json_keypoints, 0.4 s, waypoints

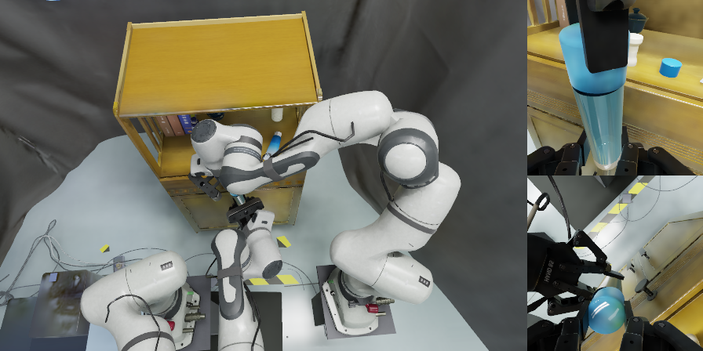R 327 68 95, 0 -10 -100, 73 68 -7, 39. L 330 56 -9, 86 27 -43, 34 -94 10, 34. Camera -138 -15 1081, 46 -2 -89, -8 -100 -2
{"right": {"points": [326.9, 79.7, 214.2, 306.0, 47.7, 96.8, 348.7, 87.7, 92.9]}, "left": {"points": [226.7, 23.9, 42.7, 339.4, 30.8, -6.2, 321.1, 81.5, -11.4]}}

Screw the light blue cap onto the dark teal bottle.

{"right": {"points": [325.9, 79.4, 210.9, 317.2, 66.1, 91.5, 337.4, 69.2, 91.5]}, "left": {"points": [226.7, 23.4, 44.3, 333.9, 45.8, -5.8, 327.1, 64.6, -7.8]}}
